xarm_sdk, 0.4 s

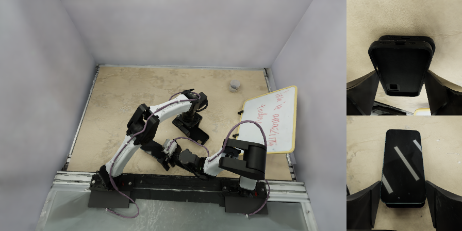R 143 75 39, 46 83 -32, 88 -48 1, 72. L 284 -67 26, -3 2 -100, 78 -63 -3, 75. Camera -126 7 910, 49 3 -87, 4 -100 -1
right.set_servo_cartesian([143.2, 75.2, 39.2, 178.9, -71.3, 62.3])
right.set_gripper_position(696)
left.set_servo_cartesian([284.4, -67.0, 25.7, -178.0, -0.1, 50.9])
left.set_gripper_position(728)

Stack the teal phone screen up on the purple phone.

right.set_servo_cartesian([142.6, 68.1, 26.7, 177.5, -69.6, 63.1])
right.set_gripper_position(299)
left.set_servo_cartesian([286.7, -69.9, 23.7, -179.2, 0.3, 50.4])
left.set_gripper_position(330)
